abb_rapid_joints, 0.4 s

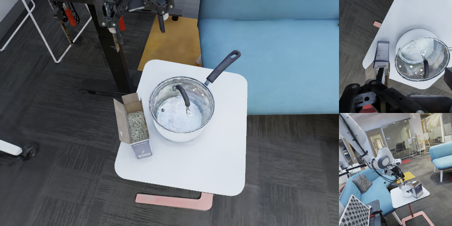R joints 16 13 11 -143 -8 170 8, 471 261 256, 22 13 -97, -43 90 2, 86. Camera 817 361 591, -45 -5 -89, -11 99 0
MoveAbsJ [16.2,13.5,11.4,-142.7,-7.7,170.4,7.9], vmax, fine, tool0;
g_MoveTo 85.8;

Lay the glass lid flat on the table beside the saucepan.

MoveAbsJ [25.8,25.5,3.6,-134.3,-14.4,177.8,13.0], vmax, fine, tool0;
